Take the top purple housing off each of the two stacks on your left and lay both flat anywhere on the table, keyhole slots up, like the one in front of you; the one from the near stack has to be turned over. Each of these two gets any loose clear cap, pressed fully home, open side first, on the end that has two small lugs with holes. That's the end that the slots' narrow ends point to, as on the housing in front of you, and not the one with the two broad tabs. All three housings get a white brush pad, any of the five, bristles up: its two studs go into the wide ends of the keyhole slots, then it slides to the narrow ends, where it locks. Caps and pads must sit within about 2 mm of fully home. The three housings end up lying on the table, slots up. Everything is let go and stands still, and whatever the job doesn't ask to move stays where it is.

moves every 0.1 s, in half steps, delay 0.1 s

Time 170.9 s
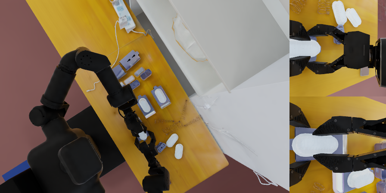C587 R501819205471582549586500551076e516729094 L500806208533577445415500448037e439709302

L495510502
L494510504
L494510504
L494510504
L494510504
L494508504
L494508504
L494508504
L494508504
L495508502
L495508502
L495506502
L494506504
L494508504
L495508502
L495506502
L494500504
L492492504
L493496502
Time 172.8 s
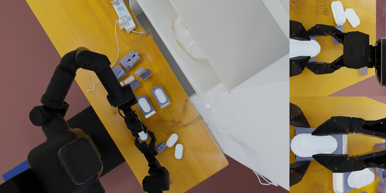C587 R501819205471582549586500551076e516729094 L500807207534576445415500448037e438710303

hold
L501498496
L501500498
L501502498
L501504498
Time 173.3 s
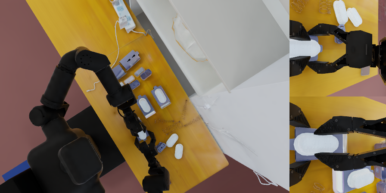C587 R500819205471582549586500551076e516729094 L499808208533577445415500448037e438710303

hold
hold
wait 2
L498500506
L494500511
L492500514
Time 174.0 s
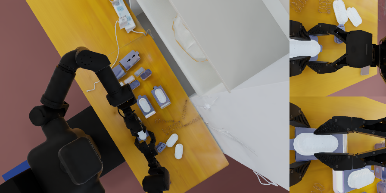C587 R501819205471582549586500551076e516729094 L499808208533576444414500448037e438710303

L492500516
R509504493498502499490 L494504517501500503490
R518510486494504498490 L496510518503500503490
R527514478493506495490 L495514519505498504490
R535518475491508495490 L495518524505496504490
